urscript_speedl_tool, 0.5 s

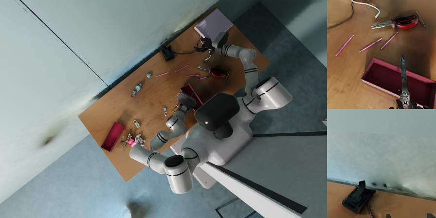R 221 1083 579, -65 58 49, 59 -3 81, 64. L 141 1111 214, 28 84 46, 85 0 -52, 16. Camera 1213, 0 99 16, 100 0 0

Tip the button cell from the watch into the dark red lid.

speedl(in_tool([0.000, 0.000, 0.000, 0.00, 0.00, 0.00]), a=5) # right
rq_move(0) # right
speedl(in_tool([-0.011, -0.004, -0.012, 0.01, -0.19, -0.02]), a=5) # left
rq_move(208) # left
